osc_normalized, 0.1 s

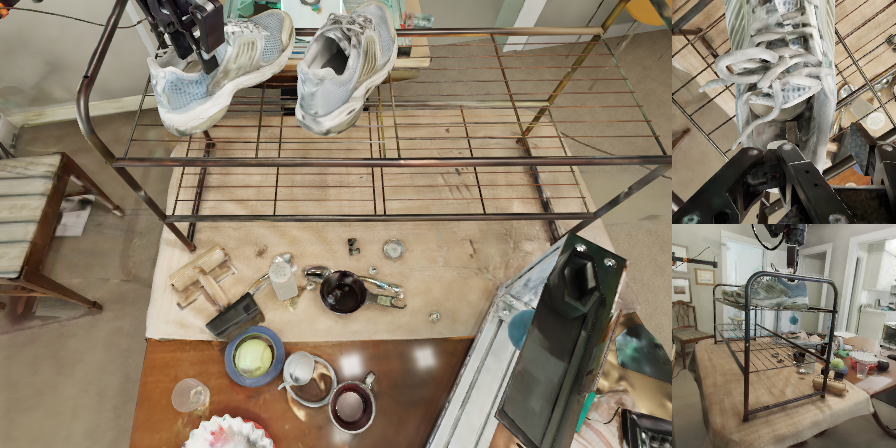R 502 -116 420, -2 1 -100, 59 81 -1, 43. Camera 908 65 739, -45 0 -89, 0 100 0

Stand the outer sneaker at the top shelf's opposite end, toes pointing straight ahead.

[0.000, 0.002, -0.031, 0.000, 0.000, 0.000, 0.03]
